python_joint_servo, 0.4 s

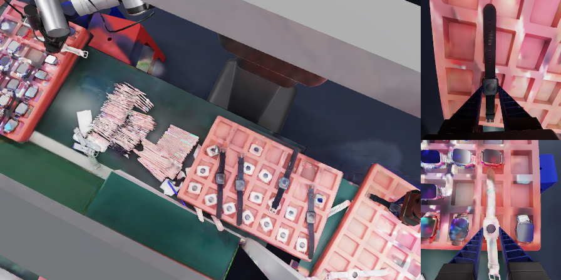R joints -1 -55 -33 -56 -35 67 -48, 162 -774 67, 5 -47 -88, -100 -9 -1, 36. L joints 3 79 -20 -62 93 55 29, 188 638 19, 2 9 -100, 100 0 2, 37. Camera 453 14 1086, -19 -9 -98, -42 91 0
right.servo_j([-0.010, -0.963, -0.583, -0.980, -0.608, 1.165, -0.832])
right.gripper.move(0.036)
left.servo_j([0.058, 1.383, -0.341, -1.079, 1.631, 0.952, 0.499])
left.gripper.move(0.037)

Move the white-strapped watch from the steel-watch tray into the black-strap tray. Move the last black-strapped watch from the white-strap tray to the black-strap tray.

right.servo_j([0.016, -0.974, -0.603, -1.033, -0.618, 1.207, -0.818])
right.gripper.move(0.024)
left.servo_j([0.103, 1.428, -0.314, -1.127, 1.662, 0.953, 0.480])
left.gripper.move(0.024)
